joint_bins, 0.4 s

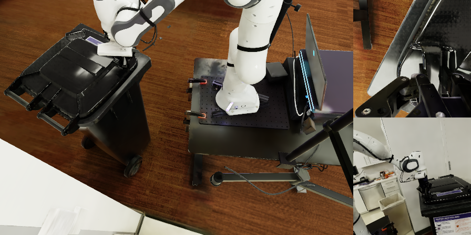R joints 8 2 -15 -129 -1 131 82, 524 -63 229, 0 -3 -100, 100 1 0, 24. Camera 229 645 1049, 3 -46 -89, -100 -6 -1

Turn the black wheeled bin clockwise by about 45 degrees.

132 124 133 122 127 130 152 1
